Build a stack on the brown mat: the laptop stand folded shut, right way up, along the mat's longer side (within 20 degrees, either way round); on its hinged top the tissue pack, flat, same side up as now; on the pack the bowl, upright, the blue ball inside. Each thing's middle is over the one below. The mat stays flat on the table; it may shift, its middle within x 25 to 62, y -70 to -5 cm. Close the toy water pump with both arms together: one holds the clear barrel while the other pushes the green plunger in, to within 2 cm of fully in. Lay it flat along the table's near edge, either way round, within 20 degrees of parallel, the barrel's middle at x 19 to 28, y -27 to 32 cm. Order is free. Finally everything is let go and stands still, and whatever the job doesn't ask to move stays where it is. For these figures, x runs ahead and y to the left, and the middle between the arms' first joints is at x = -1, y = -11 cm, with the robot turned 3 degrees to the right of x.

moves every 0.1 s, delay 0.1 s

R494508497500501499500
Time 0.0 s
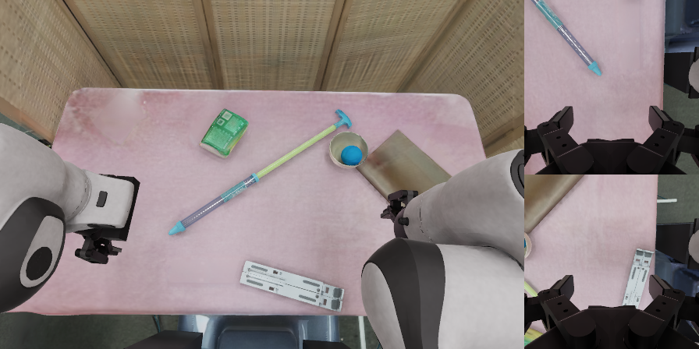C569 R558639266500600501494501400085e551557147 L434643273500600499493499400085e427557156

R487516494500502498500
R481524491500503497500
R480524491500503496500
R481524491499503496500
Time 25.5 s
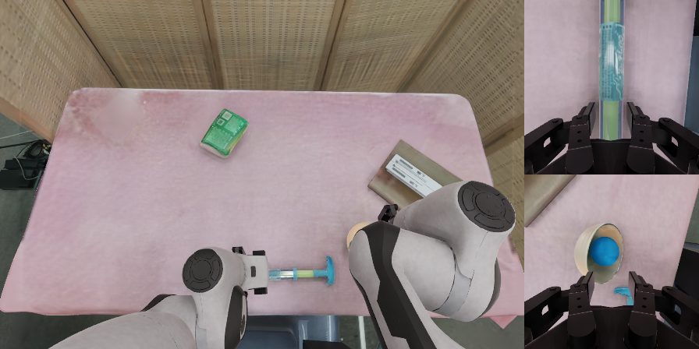C569 R569674271500600500511500401040e543550173 L490710253516599501505500400037e449554210

L500491500500500500511
L500483500
L499470499
L499468498
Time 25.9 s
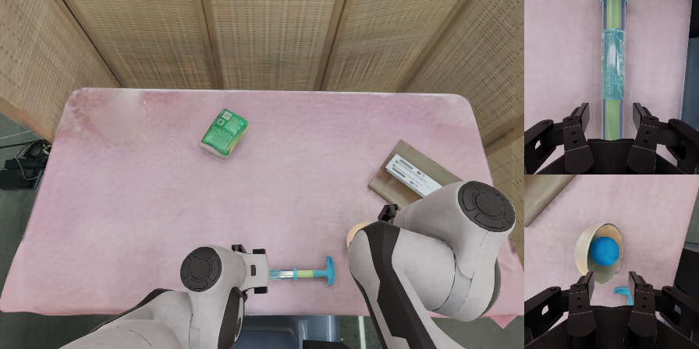C569 R569674271500600500511500401040e543550173 L490704253516599501505500400050e444551203

L499475499
L499482499
L499485500
L500483500
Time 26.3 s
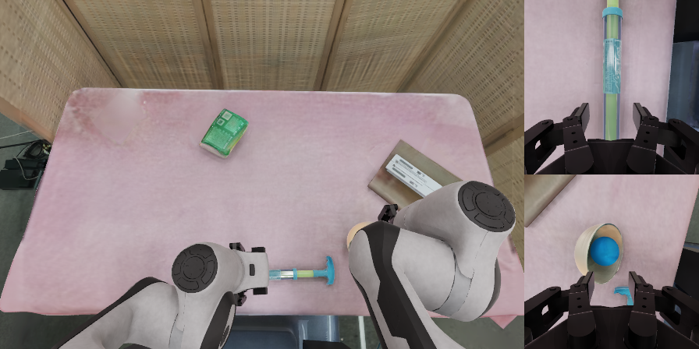C569 R569674271500600500511500401040e543550173 L490696253516599501505500400050e438549192

L499485499
L499490499
L499492500
L500493500
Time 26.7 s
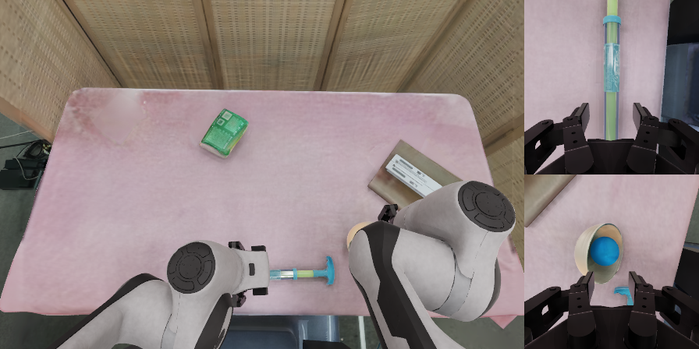C569 R569674271500600500511500401040e543550173 L490690253516599501505500400050e434549184

L500493500
L500493500
L500492500
L500495500e501501490
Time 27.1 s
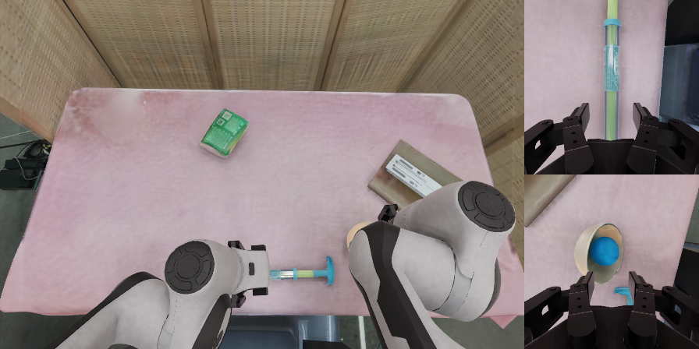C569 R569674271500600500511500401040e543550173 L490687253516599501505500400050e432549181

L500498500e503501494
hold
hold
hold
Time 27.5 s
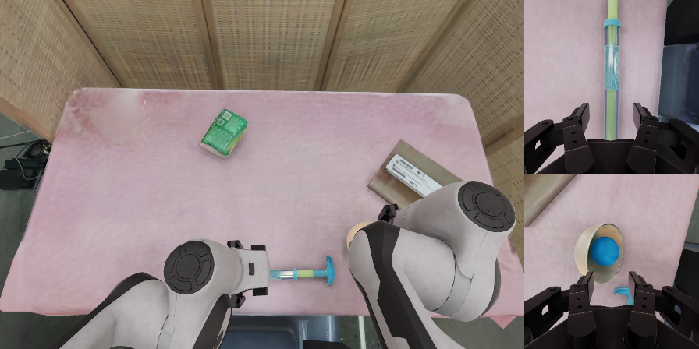C569 R569674271500600500511500401040e543550173 L490687253515599501505500400050e433550179

R502508502500501500483
R504515503500503500483
R507522505500505500467
R508522505500505499477
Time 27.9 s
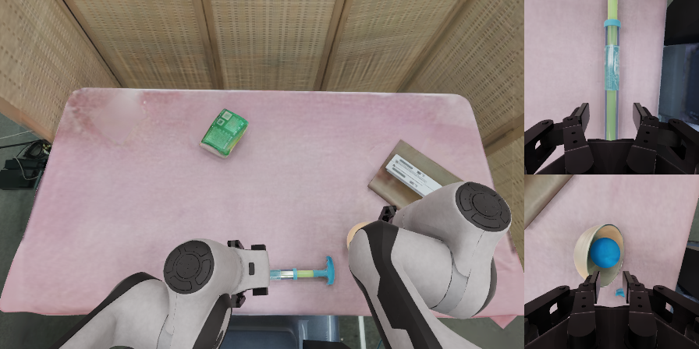C569 R570677271499600500508500400025e544550176 L490686253516599501505500400050e433550179

R505521504500503499477
R502521503500501499483
R501517505500500499493
R502513508
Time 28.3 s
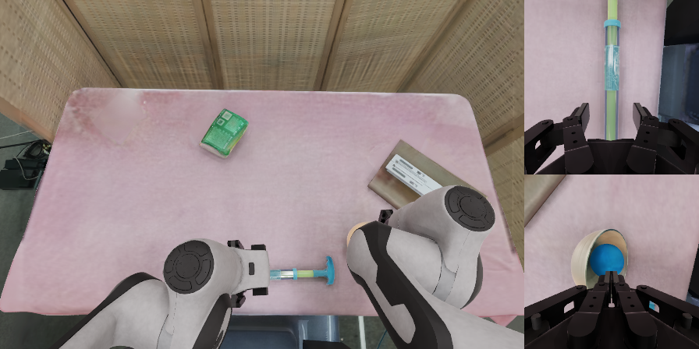C569 R572687273500600500504500400001e548549186 L490686253516599501505500400050e433550179

R501506512
R500503514
R500502515
R500504515
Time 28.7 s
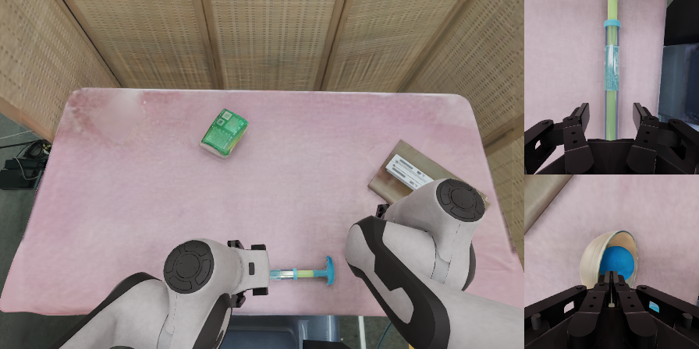C569 R572688278500600500504500400001e551549193 L490686253516599501505500400050e433550179

R501506514
R500506514
R500506514
R500505515
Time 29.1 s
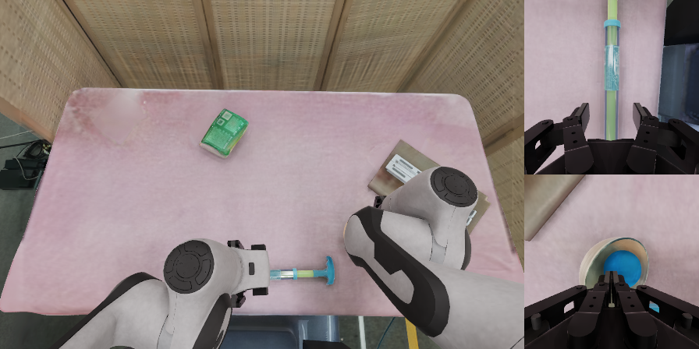C569 R572690283500600500504500400001e554550198 L490687253516599501505500400050e433550179

R500506514
R500507514
R499508513
R500508513
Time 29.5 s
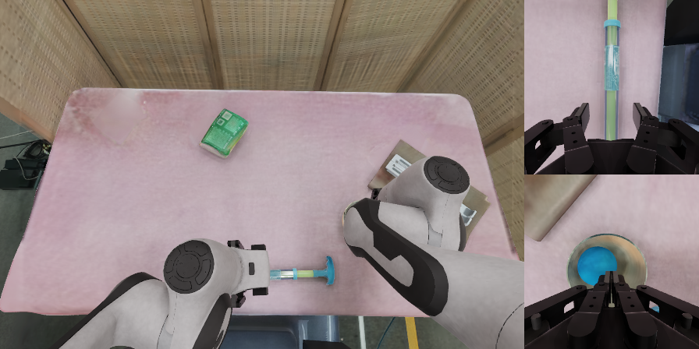C569 R571692288500600499504499400001e557551203 L490687253516599501505500400050e433550179

R500507511
R500507510
R500508509
R500508509
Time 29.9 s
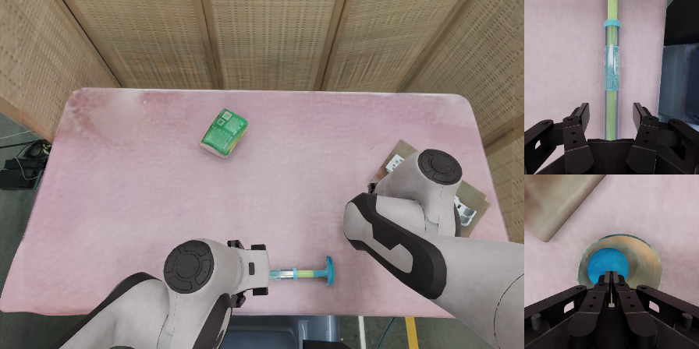C569 R571695293500600499504499400001e560553209 L490687253516599501505500400050e433550179

R500508509
R500507509
R499505506
R500503503
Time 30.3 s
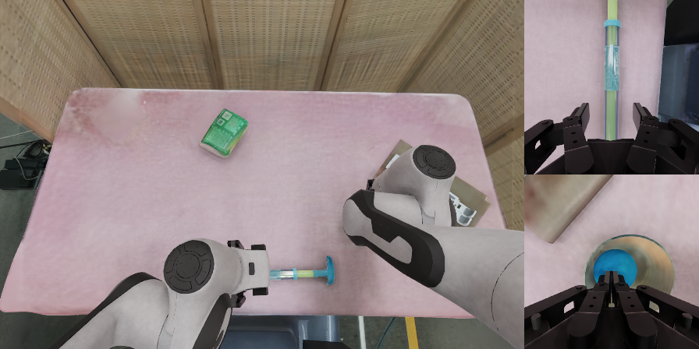C569 R571697296500600499504499400001e561554212 L490687253516599501505500400050e433550179

R500493499
R500485498
R500471495500500500514
R499463494500500500514
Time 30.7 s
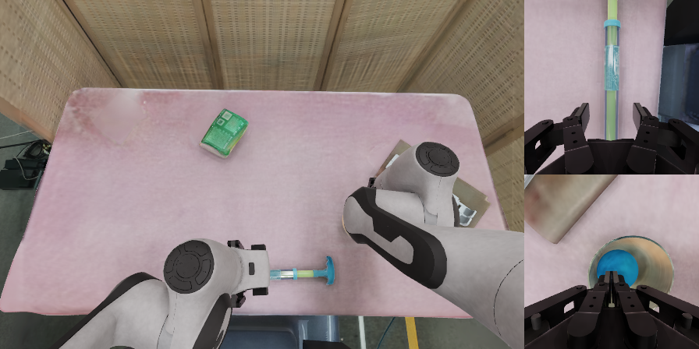C569 R572692295500600500504500400003e559553207 L490687253516599501505500400050e433550179

R499460493500500500535
R499462493500500500526
R499473494500500501535
R499481496500500501528
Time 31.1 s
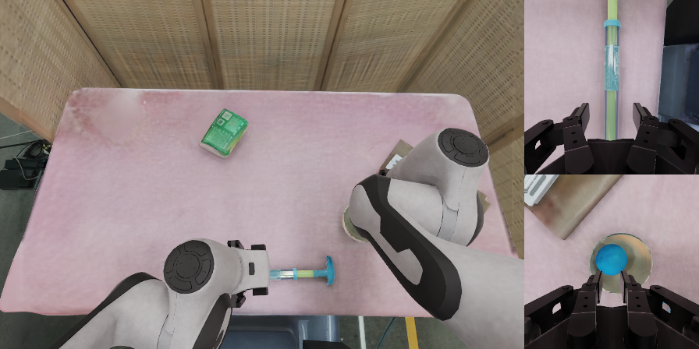C569 R571677293500600500504500400026e553550197 L490687253516599501505500400050e433550179

R500493498500500500519
R500498500500500500510
hold
hold
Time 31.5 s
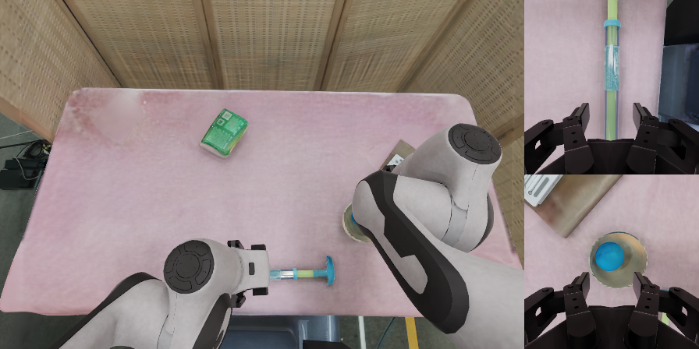C569 R571674292500600500504500400050e552549194 L490687253516599501505500400050e433550180

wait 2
R489503507501502503500 L496500512500502500500
R479504514501504505500 L492499525500503501500
R471505520502505507500 L488499535500504502500
R471504521502505507500 L489499534500505502500
R471504520502505507500 L490499532500505501500
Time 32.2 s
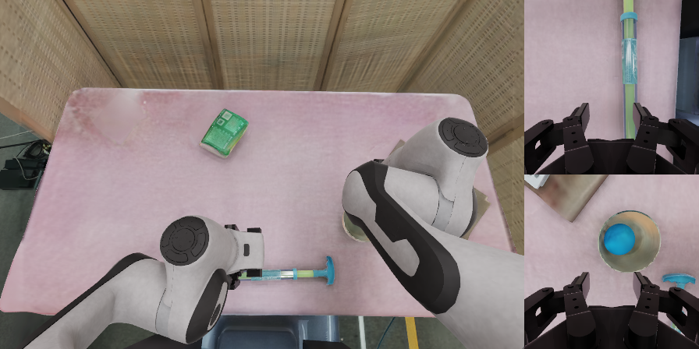C569 R561676299491600503497502400050e553550198 L486686265515599501499501400050e435549187

R471504520501505507500 L489500532500505502500
R471505521502505508500 L489500533500504502500
R472505521502505508500 L490499533500504502500
R471505520502505507500 L489498533500505502500
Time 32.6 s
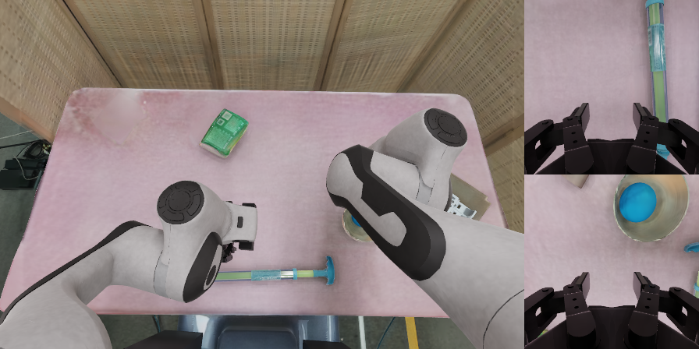C569 R549678307480598506490504401050e555552205 L482686278513599501493502400050e437549197

R470504521502505507500 L488499533499505502500
R471504521502506507500 L489499533499505502500
R472504521502506508500 L489499533500504502500
R471504521502505507500 L489498533500504502500
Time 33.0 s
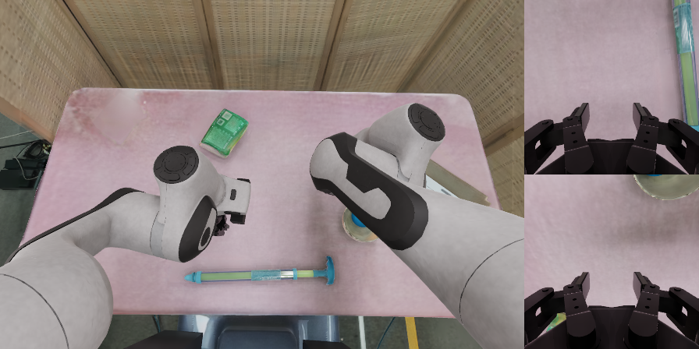C569 R537679315471595510481505402050e556554212 L477686292511599500486501401050e437551208

R470504521502505507500 L489498532500505502500
R471504520502505507500 L489499533500505502500
R471504520502505508500 L489499533500504502500
R472504521502505508500 L489499532499504502500
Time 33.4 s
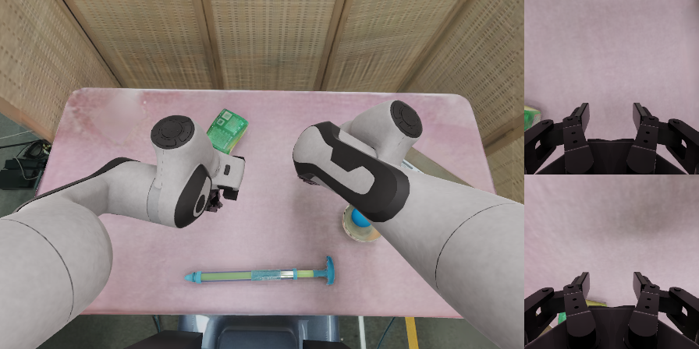C569 R526681322463592514474505403050e556557219 L474686304509600500480502402050e437553216

R471504521502505508500 L489498533499505502500
R471505521502505507500 L489498533500505502500
R471504521503505507500 L489498533500505502500
R471504521503505507500 L489498532500504502500
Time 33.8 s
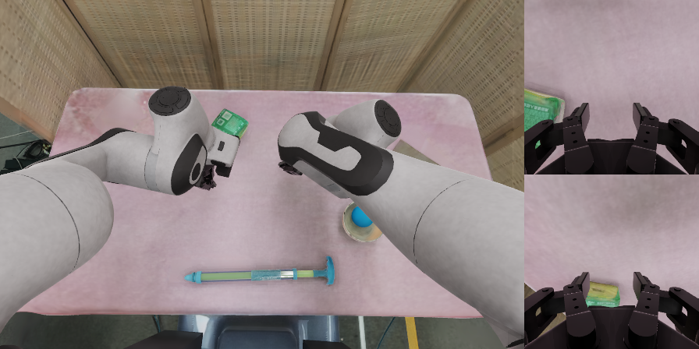C569 R514683331455587520467504406050e557561226 L469685318507600499473501404050e436557225

R471504521502505508500 L489498533500504501500
R471504521502505508500 L489498533500505501500
R471503522502506508500 L488499533500505502500
R471503521502506507500 L489498533500504502500
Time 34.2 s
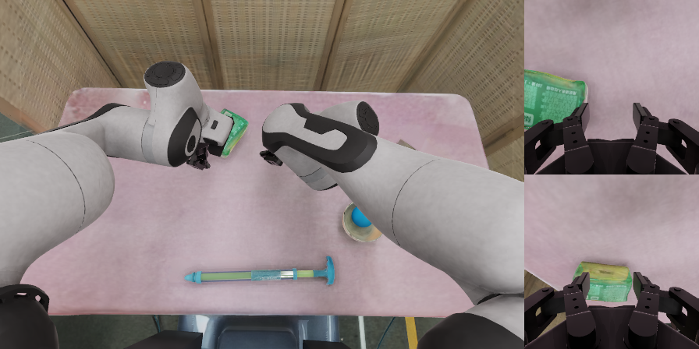C569 R501685340446580526458502409050e557568235 L464685333505600500466502406050e436562235

R471503521503505507500 L490498533500504502500
R473503520503505507500 L489498533499505502500
R476504519502504507500 L488497534499505502500
R487501511501502504500 L489497534500504502500
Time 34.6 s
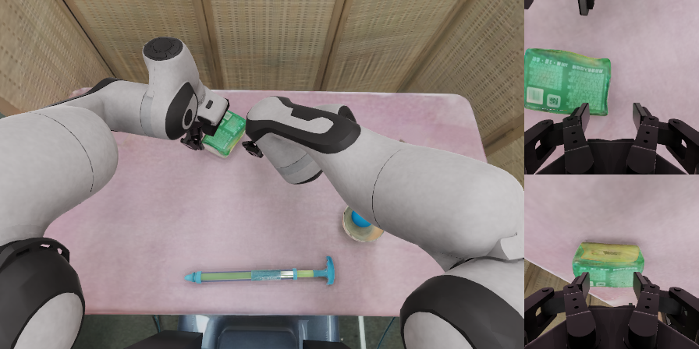C569 R489687347441574532452500412050e557574242 L460685347503600499460501408050e435568243

R496499505 L489497532500504502500
R501498499 L493498518
L494498517500502501500
L493497517500503501500
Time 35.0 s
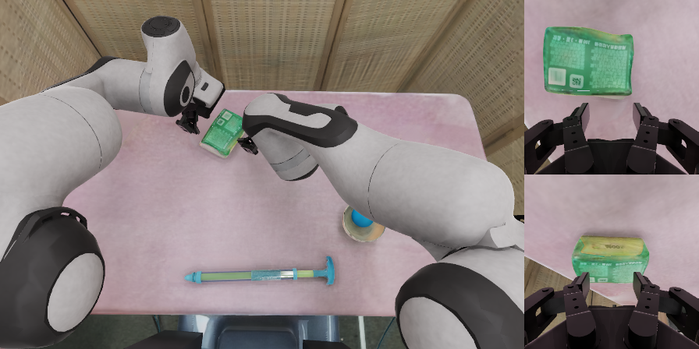C569 R488687349440573533451499413050e557576244 L457685356502600499456500410050e435574250

L492498520
L494499513499501501500
L496498510500501501500
L497497508500502501500
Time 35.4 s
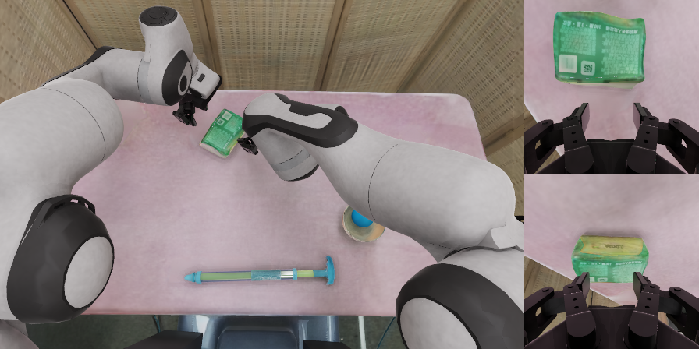C569 R488686348440573533451499413050e558575244 L455685363502600500454500411050e434578253

L496497509
L496498508
L497498507500501501500
L497498507
